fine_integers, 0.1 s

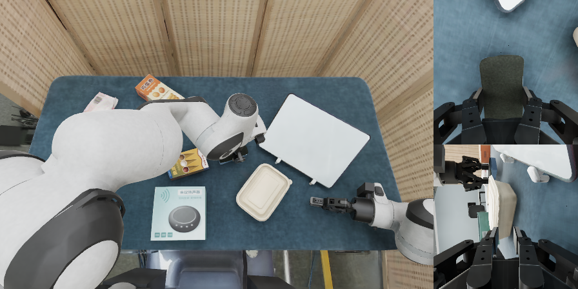R 349 -355 59, 16 95 -27, -4 -26 -96, 22. L 516 -71 44, 1 0 -100, -92 -40 -1, 49. Camera 225 -23 839, 37 1 -93, 6 -100 1
34930,-35482,5862,-18343,1520,-1147,2207,51635,-7079,4402,-26235,17197,-58,4891

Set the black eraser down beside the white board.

34909,-35463,5877,-18324,1505,-1130,2220,52583,-7818,2752,-26139,17438,-32,3905
